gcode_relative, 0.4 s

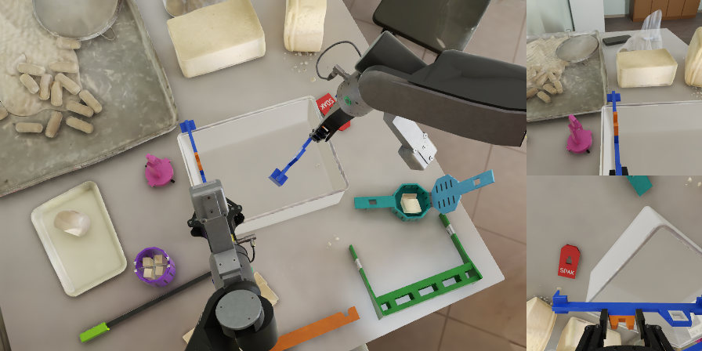R 487 -208 159, 24 16 -96, -50 87 2, 33. L 449 15 123, 85 -6 -53, -7 -100 0, 6. Camera 181 27 968, 30 -12 -94, -38 -93 0

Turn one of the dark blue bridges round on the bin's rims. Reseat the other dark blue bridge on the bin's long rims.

T1 G91 G1 X2.0 Y3.5 Z2.6 A-5.1 B1.9 C15.2 S0.0
T2 G91 G1 X0.0 Y0.0 Z0.0 A0.0 B0.0 C0.0 S0.0
